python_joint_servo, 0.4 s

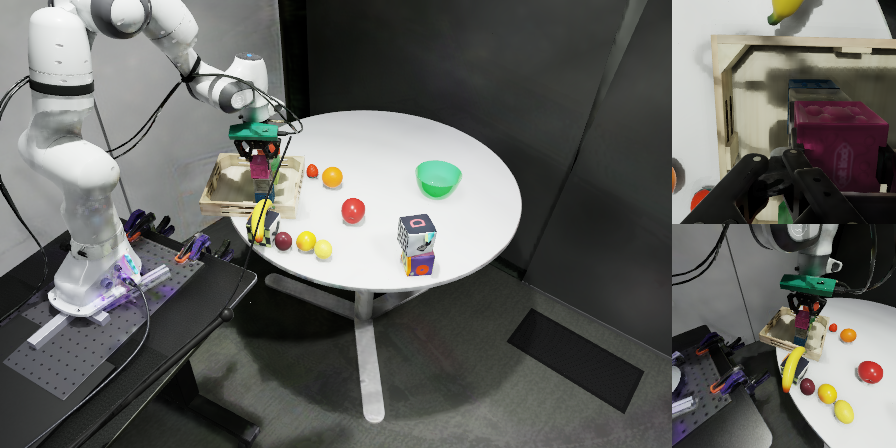R joints -7 16 -6 -133 3 149 -39, 507 -121 151, -1 0 -100, -42 91 0, 48. Camera -551 -917 1039, 68 34 -65, 46 -89 1
arm.servo_j([-0.130, 0.286, -0.097, -2.320, 0.050, 2.600, -0.681])
arm.gripper.move(0.048)

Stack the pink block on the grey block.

arm.servo_j([-0.132, 0.288, -0.099, -2.313, 0.044, 2.595, -0.666])
arm.gripper.move(0.008)
